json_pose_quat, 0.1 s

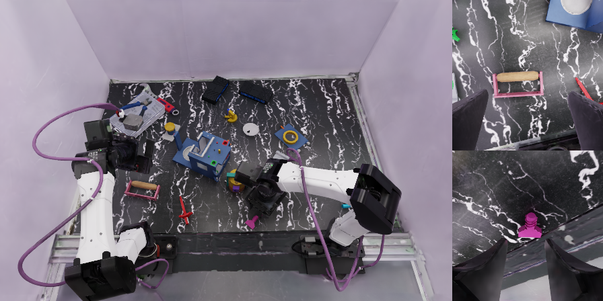R 109 -66 62, 7 -5 -100, -65 -76 0, 42. L 230 316 204, 62 -16 -77, -26 -97 0, 86. Camera -178 29 962, 50 1 -87, -1 -100 -1
{"right": {"position": [0.109, -0.066, 0.062], "rotation": [0.013, 0.938, -0.345, 0.041], "gripper": 0.042}, "left": {"position": [0.230, 0.316, 0.204], "rotation": [0.042, 0.933, -0.123, 0.336], "gripper": 0.086}}

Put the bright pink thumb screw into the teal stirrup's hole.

{"right": {"position": [0.099, -0.065, 0.054], "rotation": [0.002, 0.930, -0.366, -0.005]}, "left": {"position": [0.230, 0.316, 0.205]}}
